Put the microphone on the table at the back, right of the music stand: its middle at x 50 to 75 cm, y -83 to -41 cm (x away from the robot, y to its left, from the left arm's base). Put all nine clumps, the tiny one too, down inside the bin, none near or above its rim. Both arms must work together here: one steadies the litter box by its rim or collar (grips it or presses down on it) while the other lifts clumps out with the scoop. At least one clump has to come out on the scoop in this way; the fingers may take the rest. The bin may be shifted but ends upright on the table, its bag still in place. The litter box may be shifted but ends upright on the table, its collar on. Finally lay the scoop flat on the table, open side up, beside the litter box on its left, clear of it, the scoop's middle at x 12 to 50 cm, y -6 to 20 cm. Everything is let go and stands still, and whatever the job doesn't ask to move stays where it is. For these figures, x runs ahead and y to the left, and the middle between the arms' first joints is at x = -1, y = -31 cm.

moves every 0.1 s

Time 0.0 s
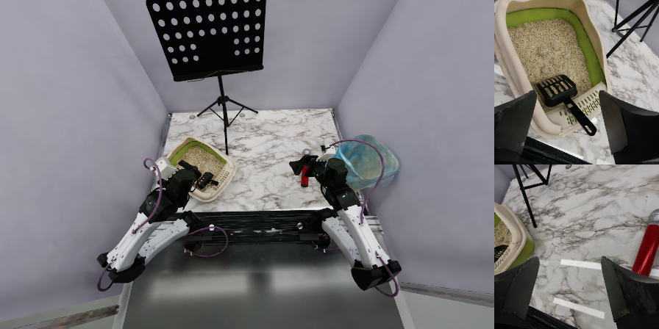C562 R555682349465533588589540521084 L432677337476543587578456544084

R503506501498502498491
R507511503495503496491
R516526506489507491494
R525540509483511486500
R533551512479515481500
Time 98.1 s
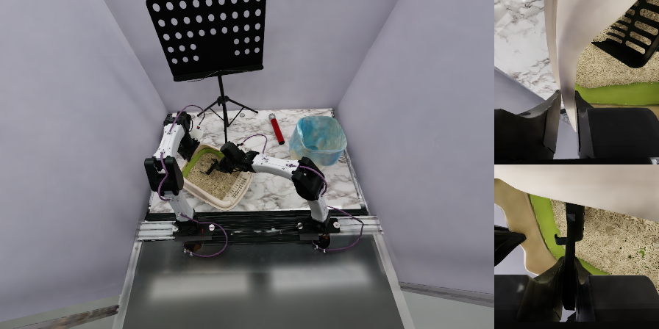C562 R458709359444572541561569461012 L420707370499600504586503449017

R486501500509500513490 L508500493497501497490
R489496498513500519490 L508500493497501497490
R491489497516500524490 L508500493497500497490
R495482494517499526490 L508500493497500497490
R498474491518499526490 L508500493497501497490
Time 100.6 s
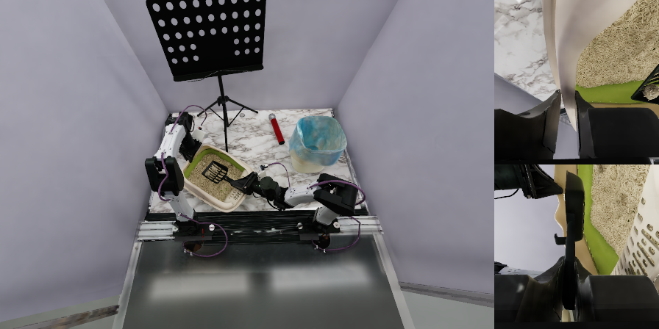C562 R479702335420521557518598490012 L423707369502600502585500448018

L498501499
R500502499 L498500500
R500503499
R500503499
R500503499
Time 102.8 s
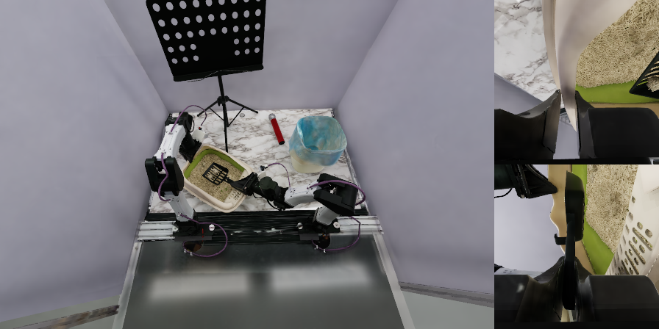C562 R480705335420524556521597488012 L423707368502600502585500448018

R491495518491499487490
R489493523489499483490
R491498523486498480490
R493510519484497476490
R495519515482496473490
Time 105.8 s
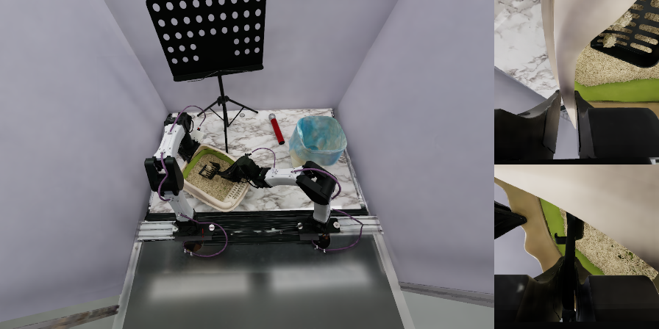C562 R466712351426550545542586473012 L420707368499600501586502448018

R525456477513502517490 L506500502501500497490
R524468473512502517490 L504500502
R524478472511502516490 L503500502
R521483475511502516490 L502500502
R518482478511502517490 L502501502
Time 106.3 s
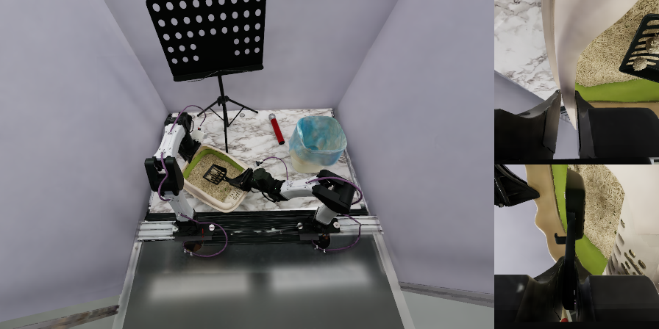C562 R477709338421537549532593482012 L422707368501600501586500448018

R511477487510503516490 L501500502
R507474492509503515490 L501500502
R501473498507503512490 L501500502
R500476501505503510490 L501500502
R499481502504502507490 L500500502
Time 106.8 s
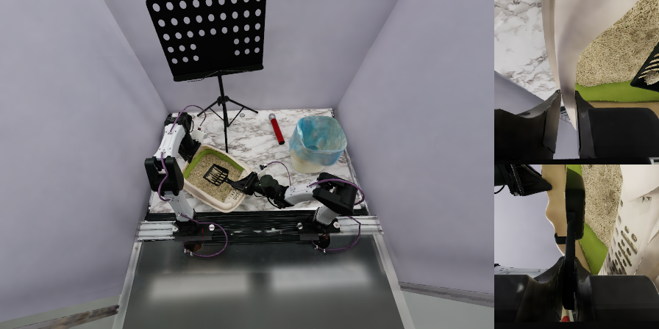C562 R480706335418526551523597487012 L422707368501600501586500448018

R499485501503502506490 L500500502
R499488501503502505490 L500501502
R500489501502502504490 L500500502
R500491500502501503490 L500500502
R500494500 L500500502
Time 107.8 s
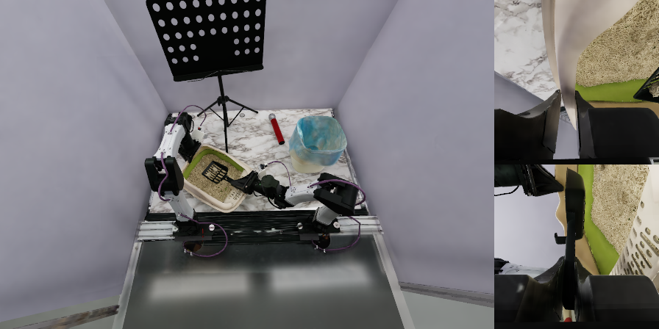C562 R480702335418521553518598490012 L422707368501600501586500448018

hold
R500502500
hold
hold
hold
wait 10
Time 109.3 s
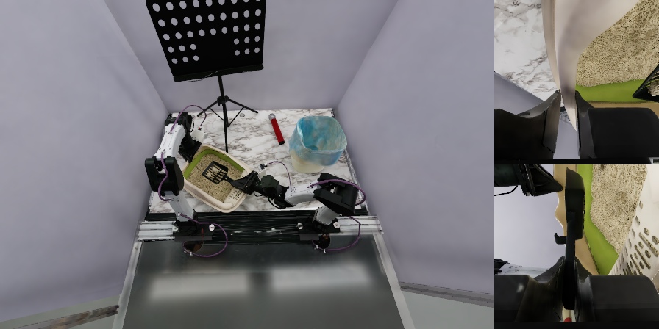C562 R480703335418521553518598489012 L422707368501600501585499448018

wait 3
R498500503499500498490
R497499505497500496490
R492498511494500490490
R487493516491499486490
R485490521489499483490
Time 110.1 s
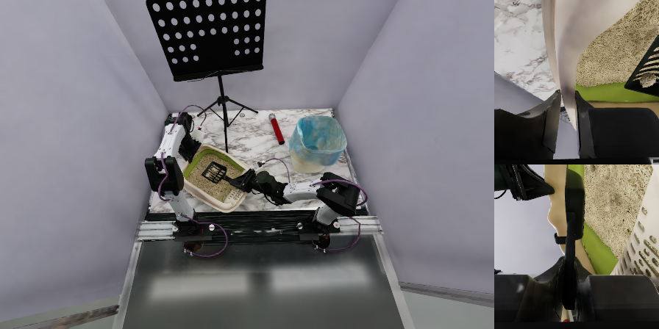C562 R476702338420531552527595485012 L422707368501600501586499448018

R487496522486499479490
R490508518484498474490
R492516515482497472490
R492527512482497471490
R495537510482497470490
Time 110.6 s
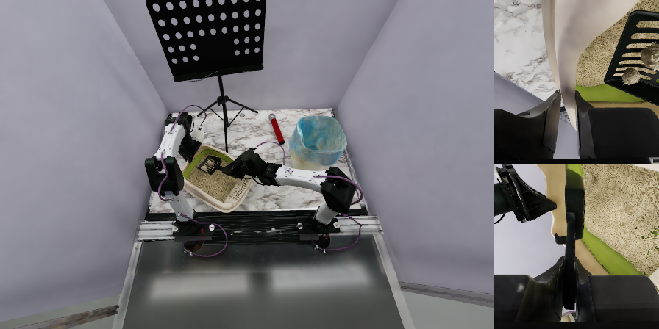C562 R469695349429553546545585471012 L422707368501600501586499448018

R496543505483497472490
R497542503485497475490
R496539502488498479490
R494535504489498481490
R488526508493498486490
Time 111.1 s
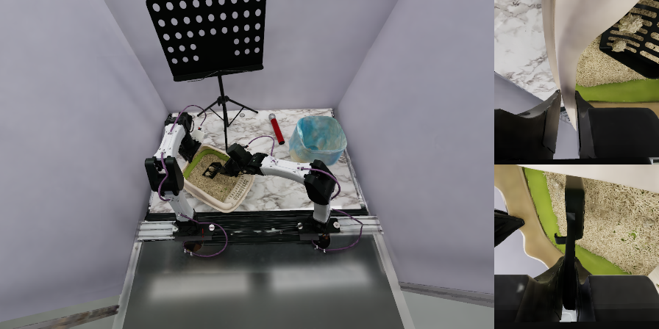C562 R464704352443574536563567460012 L422707368501600501586499448018

R482518511495498490490
R481513511497498494490
R482511511498498496490
R484511511499499497490
R483511511500499497490
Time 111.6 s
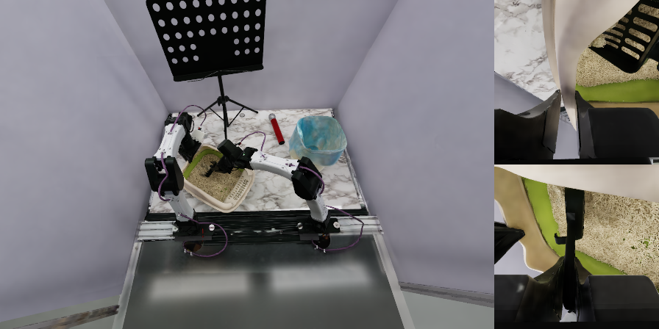C562 R457706356446578533566563458012 L422707368501600501586499448018

R481510512
R479512515502499500490
R477514517503499502490
R477516518504500503490
R478517518504500503490
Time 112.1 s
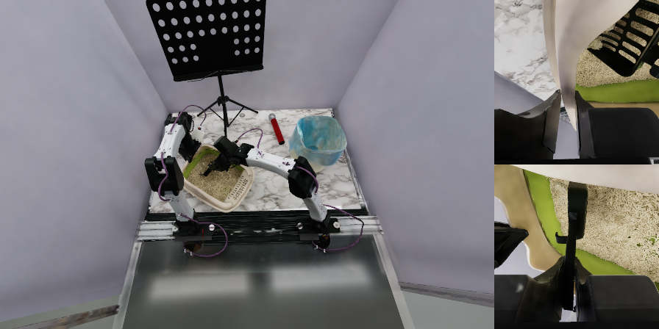C562 R454705357447579530567561458012 L422707368501600502586500448018

R479517518504500503490
R484517515504500502490
R493512509
R495511507
R495511507
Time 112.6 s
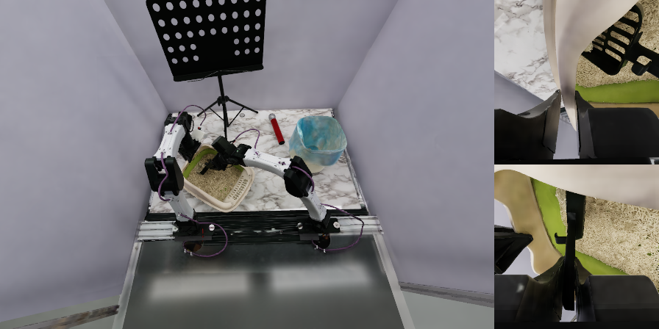C562 R450706360445577532565564459012 L422707369501600502586500448018

R495511508
R496511508
R496511507
R495511507
R496511507
R496510506
R497509506504500501490
R497508505504500503490
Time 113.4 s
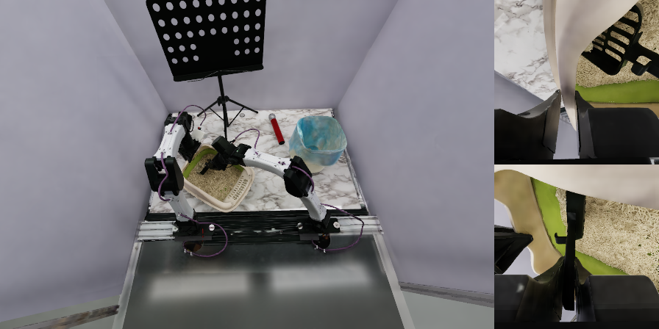C562 R450706360445577532565564459012 L422707369501600502586500448018

R499509505506500505490
R500509505507500506490
R500509504507500508490
R500508503508500509490
R501508503509500510490
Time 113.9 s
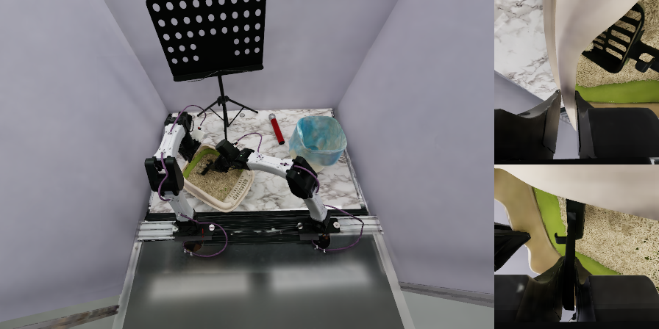C562 R452709359440572535561569461012 L422707369501600502586500448018

R501507502510500511490
R502504502511500515490
R503501502513500518490
R504493502515500521490
R503485501516500523490
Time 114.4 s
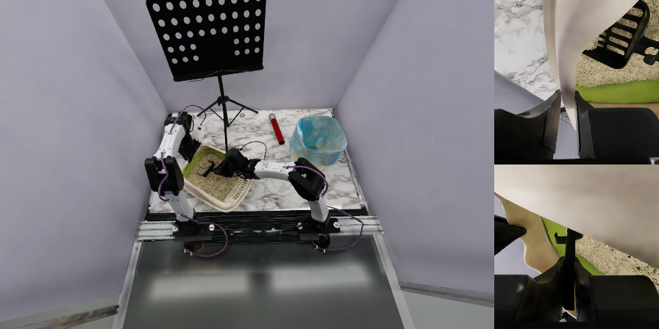C562 R456714357431559541550580469012 L422707369501600502586500448018

R507477497515500522490
R510469492514500521490
R516462486512500518490
R522462482509501516490
R526463479508501514490
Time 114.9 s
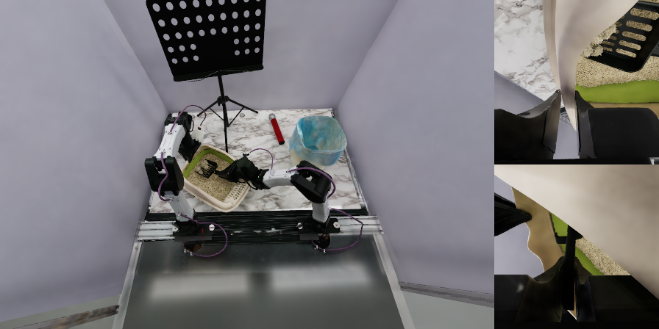C562 R463714352423544546538590478012 L422707369501600502586500448018

R525462479508501515490
R525463476509501516490
R524465474509501516490
R523467472509500517490
R522468472509500518490
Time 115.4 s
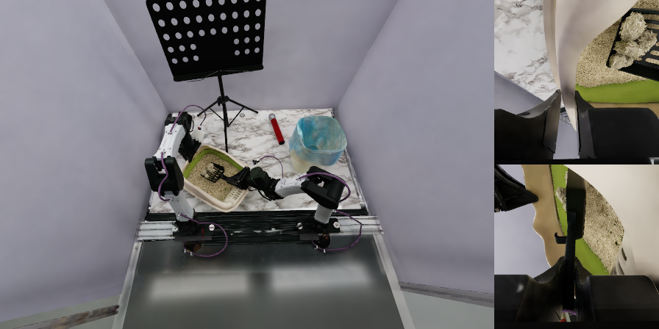C562 R473712343420535549531594483012 L422707369501600502586500448018

R520468476508500518490
R518473478507501516490
R512470485506501515490
R507468490506501514490
R504469494504501512490
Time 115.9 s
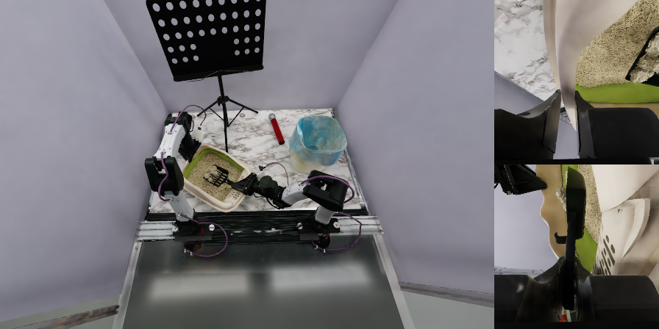C562 R479711336417525550523597489012 L422707369501600502586500448018

R502472497503500510490
R501476496502500508490
R501479496502500507490
R501480496501500507490
R501480496501500507490
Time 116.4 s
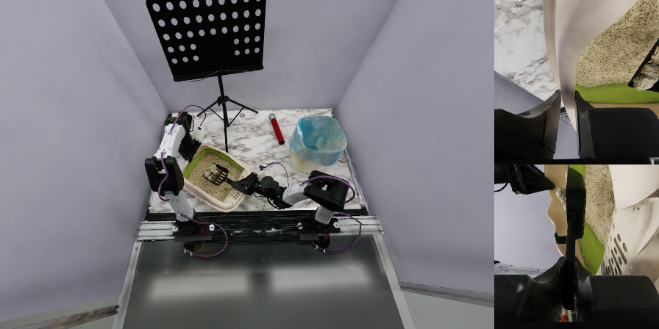C562 R479708336417520552518598491012 L422707369501600502586500448018

R501482496501500506490
R501488498501500504490
R501496499
R501502500
R500505500
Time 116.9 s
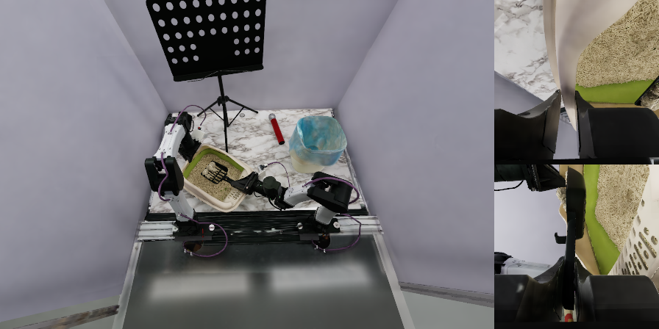C562 R480703335416515552513599493012 L422707369501600502586500448018

R500504500
R500504500
R500504500
R500503500
R500503500
R500503500
R500503500
R500503500
R500503500
R500503500
R500503500
R500503500
R500503500
R500503500
R501496500500500500490 L500501499500500500540
R501489500501500502490 L500501499500500500540
R503471500503500505490 L499501500500500500539
R505451500505500509490 L490500506503499505506
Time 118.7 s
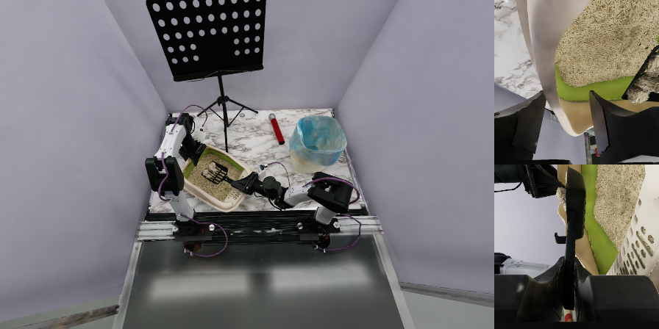C562 R480702335416515552513599493012 L426707366508600498585492447058

R512434503507501512490 L485500510504498507500
R517426506508503514490 L486499510504499507500
R530433515507507510490 L487499510504499507500
R541443522505510506490 L488499509504499506500
R554452530503514503490 L491499508503499505500
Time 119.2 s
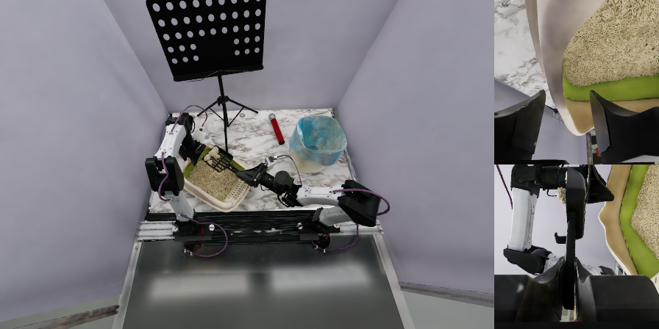C562 R490677338419497558498600501012 L424708367504600499585496447059

R561459533502516500490 L493499505502499503500
R564467533500516498490 L496499503
R563474532498516496490 L498499502
R561475531497515495490
R559471530497514496490
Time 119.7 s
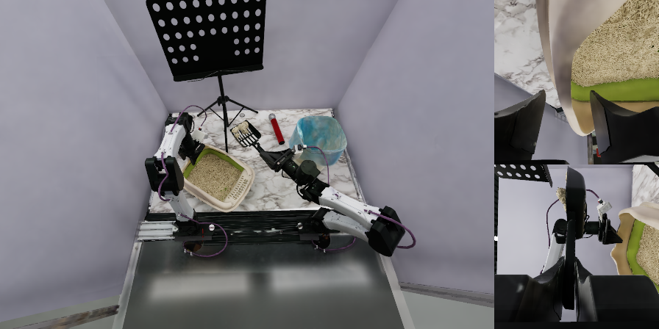C562 R514663351436494576496600505012 L423708368501600500585499448059

R560466527497513497490
R561465523497513498490
R564473511495514498490
R566481501493514498490
R570489491490516498490
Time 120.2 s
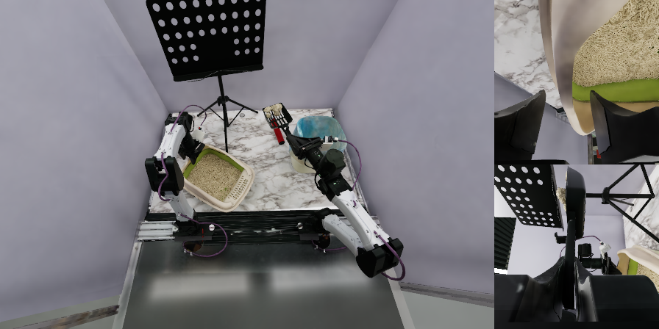C562 R545651362461497592499600503012 L423707368501600501585499448059

R573494486488517498490
R573497483487517498490
R571500482486516498490
R561505483484513498490
R550511486481509498490
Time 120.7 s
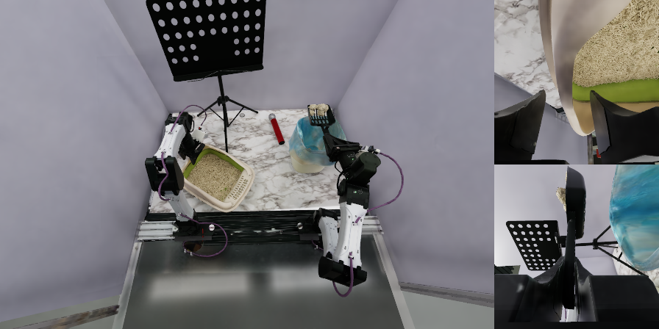C562 R578647358494507600499600493012 L423707368501600501585499448059

R525523491475502498490
R507534496470496499490
R494543503465493499490
R492546505462494499490
R492542510461496497490
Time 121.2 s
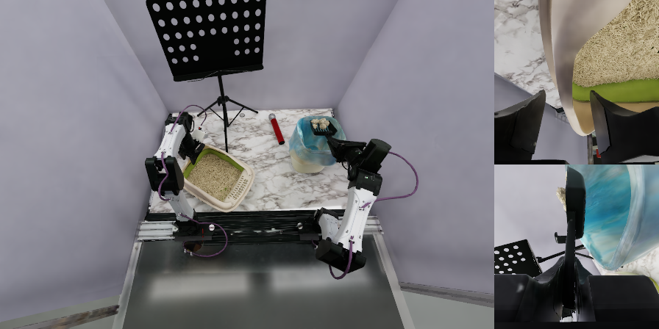C562 R585658360496545589498589455012 L423707368501600501585499448059

R496538513460498496490
R500537517461500495490
R502538519461501495490
R503542519461501495490
R502542518461501495490
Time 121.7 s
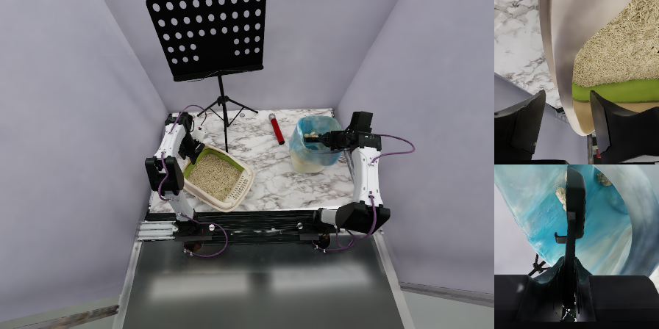C562 R584672372494579561501561421012 L423707368501600501585499448059

R502534516461501495490
R501529514460501496490
R501518504466502497490
R500511493470502498490
R500503480478503499490
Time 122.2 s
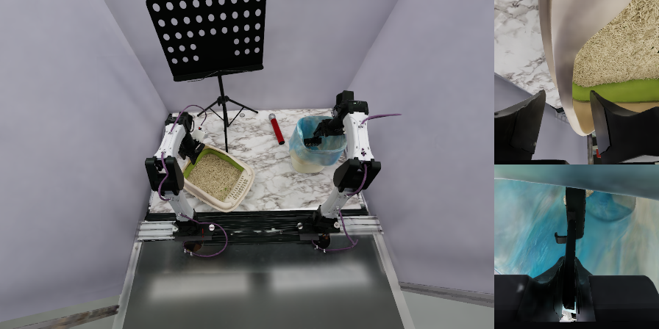C562 R584683386497596526505527404012 L423707368501600501585499448059

R500497476484502499490
R499489468495502500490
R499480465504501501490
R499465462516501501490 L500495500502499499500
R500447463528501502490 L500491500503497498500
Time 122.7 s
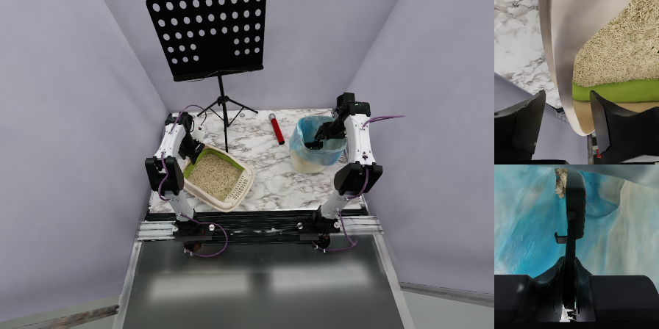C562 R583679378499597526504526403012 L422707368501600501586499448059

R500440467535500502490 L501478500507493496500
R501443471537499503490 L502465500511490495500
R500451473537498502490 L506455498513486492500
R498457474536496502490 L511448493513483490500
R498453472537496502490 L519450487509478488500
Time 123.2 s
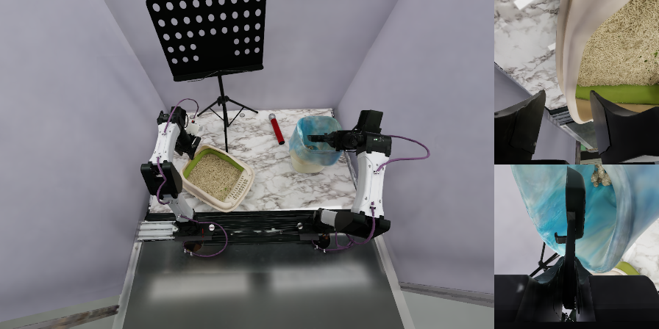C562 R585661363500575566499566425012 L422697370505599514592500461059

R497445471539495501490 L525456481505475485500
R484445475536491502490 L532463477500472483500
R471451480532487501490 L536466474498470481500
R442469493523478502490 L538465474497468481500
R421484503516473503490 L540464473498468480500
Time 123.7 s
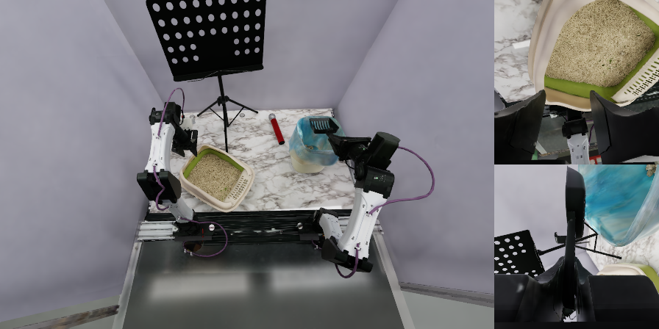C562 R580645353496544590503590456012 L430686365515597517599487491059

R407497511509470504490 L541463473498468480500
R411501515507476503490 L543463473498468480500
R420502517508481502490 L543463474498468480500
R423505520509484501490 L542464475497468480500
R426510517512485499490 L541464476497468479500
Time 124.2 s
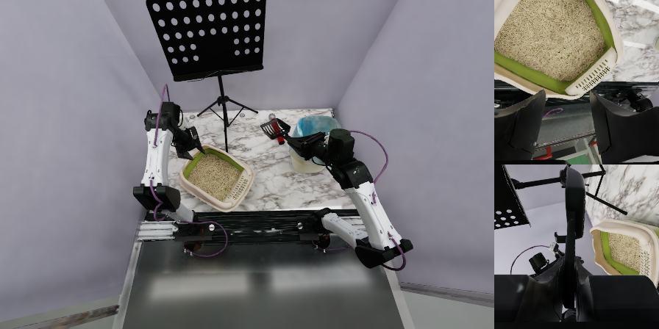C562 R538649355452538579520592468012 L443674357526593524589467532059

R427512512516485498490 L540465476497468479500
R430515505521485497490 L539467477497468479500
R433517501526484496490 L539470477496469480500
R434517498530484495490 L536479481496472482500
R434518497532483494490 L534488486495475484500
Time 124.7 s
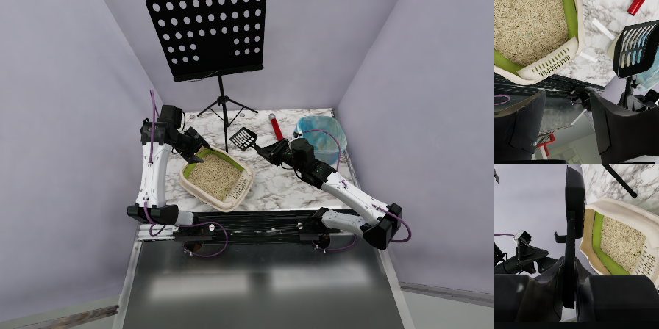C562 R508665354435531570534594489012 L456662350534588534564452560059

R434517496533483494490 L530499495496479487500
R435515495534483494490 L527506503497483490500
R443509496531485496490 L523516511499488494500
R451505496529487497490 L521521515501492496500
R466497498523491499490 L520525518503495498500
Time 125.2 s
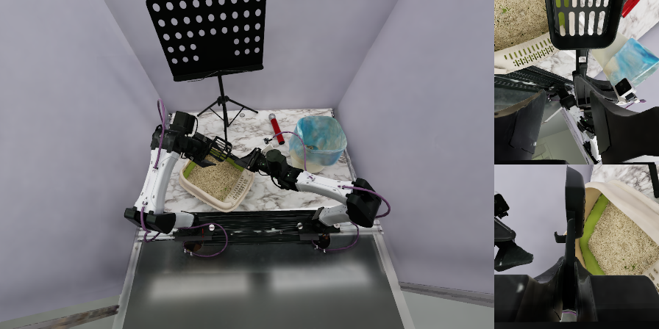C562 R485679351423521561542588523012 L466667349537587533549452573059

R477493499519493501490 L519525518504497499500
R488489500513496501490 L519524519506498499500
R494488500510497502490 L519524519506498499500
R497490499507498501490 L517522517505498499500
R497492499505498501490 L515519516505499500500
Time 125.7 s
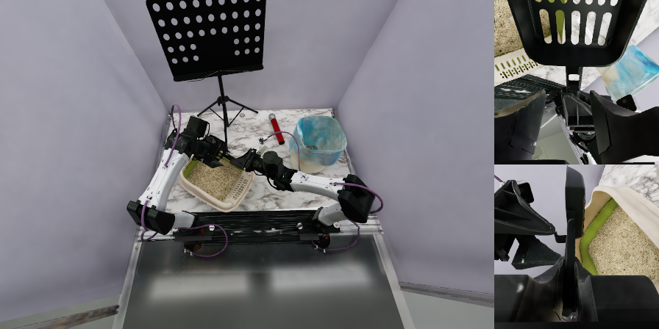C562 R481678352421514560541585533012 L472676354537586534547450573059

R497495499504498500490 L511514514504499500500
R498496498503498500490 L509513511503500500500
R498496498503498500490 L506511507
R498497498 L504510504
R498497499 L503508502
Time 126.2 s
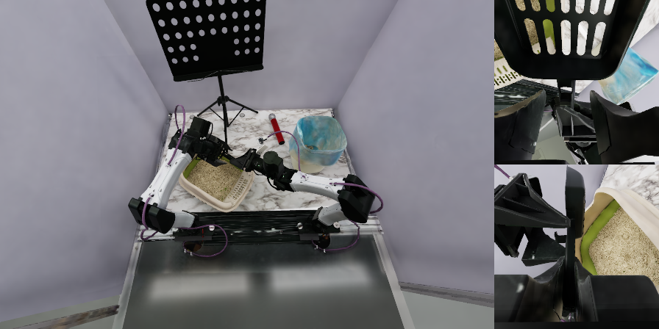C562 R481677351421513560541584536012 L474678356538585537546448572059

R499498499 L503509501
L502509501
L502509500
L502507500
L501503501
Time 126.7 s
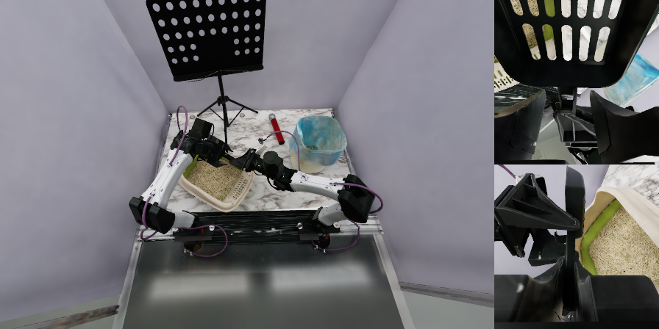C562 R480677351420512559540584537012 L475680356538585536546449572059

hold
hold
hold
hold
hold
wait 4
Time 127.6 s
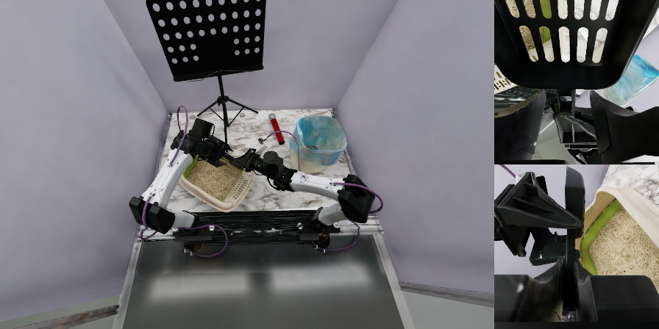C562 R480677351420512559540584537012 L475680357538585537546448572059

L500499499500500500460
L500499499500500500460
L500499499500500500460
L500499499500500500477
L500499499500500500478
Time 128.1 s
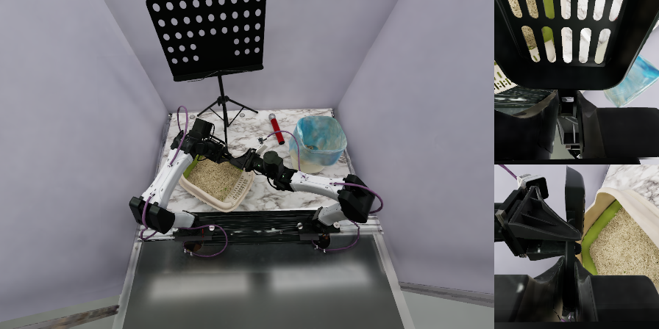C562 R480676351420512559540584537012 L475680357537585537547448572023

L500499499500500500478
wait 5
R500501500500500500531
R500501500500500500531
R500501500500500500528
hold
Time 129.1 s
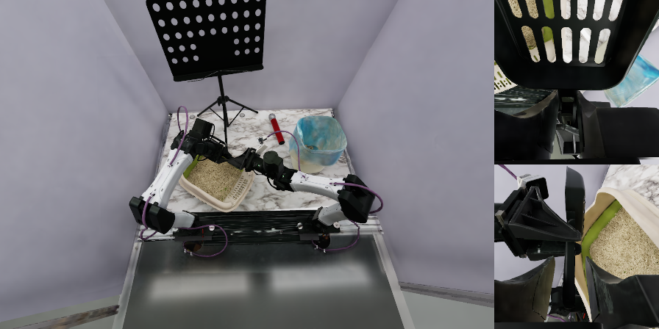C562 R480676351420512559540584537042 L475680357537585537547448572023

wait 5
R503500498
R506500495
R516499488 L495500504
R525498482 L491500507
R531499478500500498500 L477502515501500501490
R531500478500499495500 L465503523501501502490
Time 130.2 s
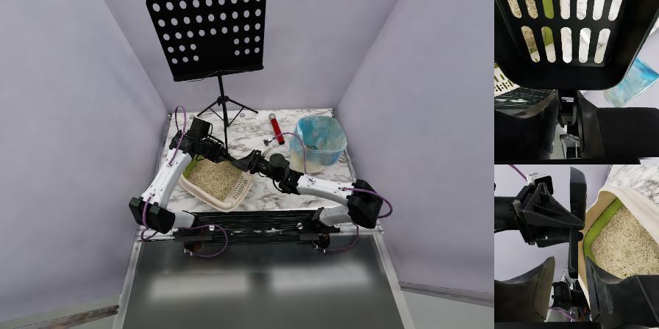C562 R486673347420509559538584539042 L471680358536585538546448572023

R523510484499498488500 L447504525501508508490
R516522488498496481500 L437504523501516514490
R508532495499494473500 L428504518501525520490
R502531500500492469500 L422505511501530523490
R500526503501492468500 L419507507501533526490
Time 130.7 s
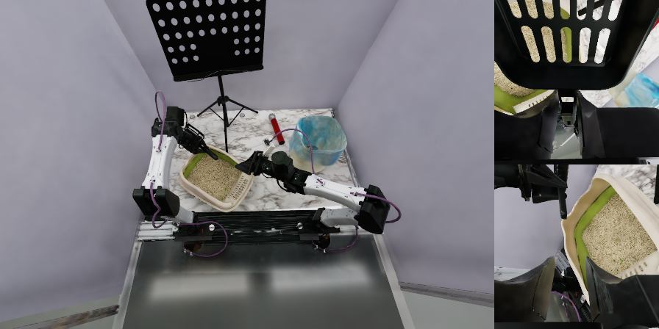C562 R489674343419521555548578541042 L447680369525589538560455566023

R499531504501491465500 L416509506500534527490
R502538503501491463500 L413510507500534529490
R505540503501491462500 L411509509500533530490
R507539502501491463500 L412512509499532529490
R508536502501491463500 L414514510498532528490
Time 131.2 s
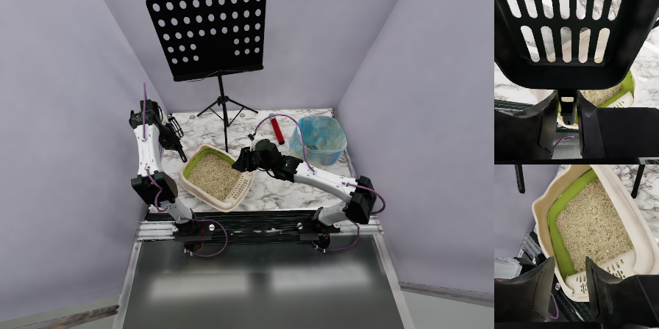C562 R485678347425546548566558548042 L416681373507593536588477541023

R507536501501490463500 L427529508495528522490
R506537500501489463500 L439543507492525517490
R506541500501488464500 L458564506488520510490
R507543499500487464500 L471582505484515505490
R506546499500486465500 L480589504484511501490
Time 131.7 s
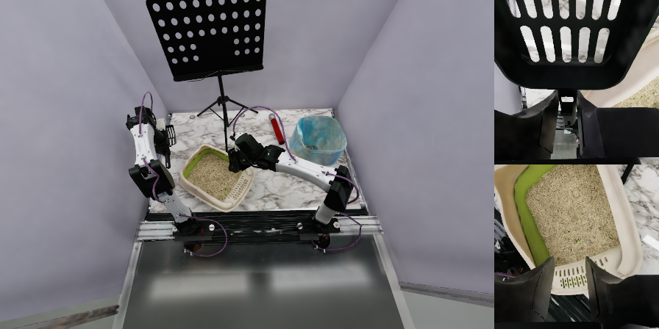C562 R479688349440571538574531560042 L396699374499597523599497517023

R505546499499485466500 L484588504486508500490
R503548498499483467500 L487575505491505500490
R502549497498482468500 L489565506496503501490
R501549497497481469500 L491559505498502501490
R502548496497480470500 L492557504
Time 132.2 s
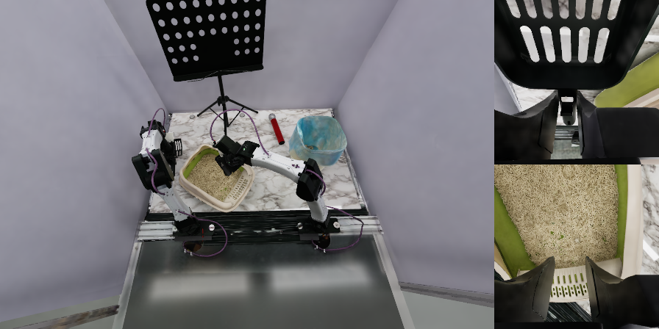C562 R472702350455585527568513572042 L394722374500599511599498513023

R505542495497482473500 L493548504
R509536494497484475500 L494540503
R514525493497488479500 L495528503
R516517494498491483500 L496521501
R520511494499494486500 L496517499
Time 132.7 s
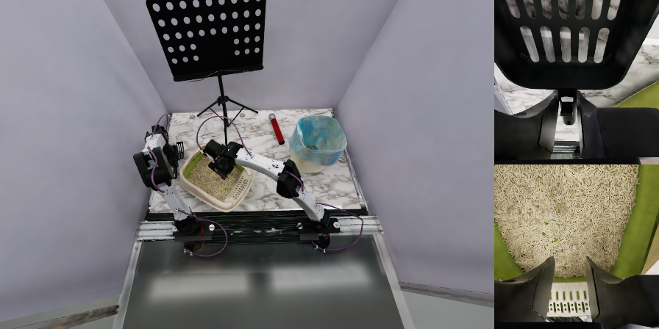C562 R467714350469593518556503583042 L393733376499599514599499512023

R521506495499496488500 L497516496497501499490
R518505496500497490500 L498516494496501499490
R516504497500498491500 L499515493496501499490
R516506497500498492500 L499514494496501499490
R515506497499498492500 L499514494496501499490
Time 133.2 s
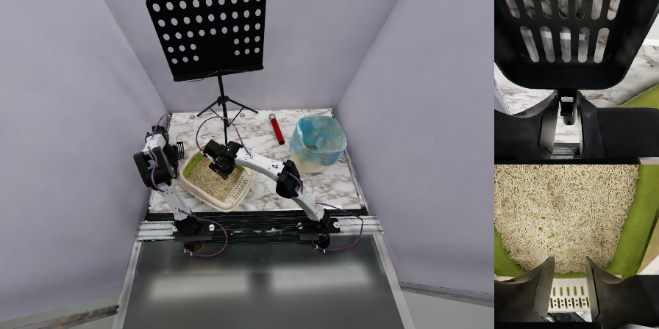C562 R468714350472595517554501584042 L393734376499599513599499512023

R513506497499499493500 L499513494496501499490
R511505497499499494500 L499509495
R507503499500500496500 L499503497
R503501500 L498499499
L498498500
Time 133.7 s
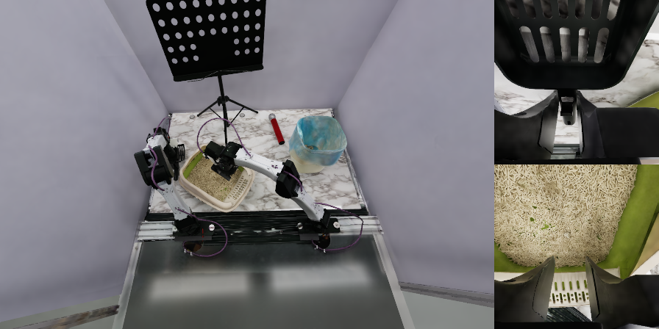C562 R472716349478596516553498584042 L393737375500600510599499511023

L499498500
R498499500
R498499500
R498499500
R498499500
R498499501
R498499501
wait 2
